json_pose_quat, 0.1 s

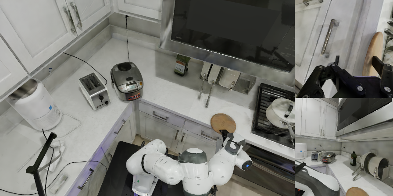R 364 -469 -20, 78 27 -57, 55 15 82, 74. Camera -358 -96 1194, 60 16 -78, 25 -97 0
{"arm": {"position": [0.364, -0.469, -0.020], "rotation": [0.264, 0.526, 0.713, 0.382], "gripper": 0.074}}

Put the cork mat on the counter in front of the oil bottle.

{"arm": {"position": [0.369, -0.472, 0.002], "rotation": [0.349, 0.466, 0.651, 0.486], "gripper": 0.067}}
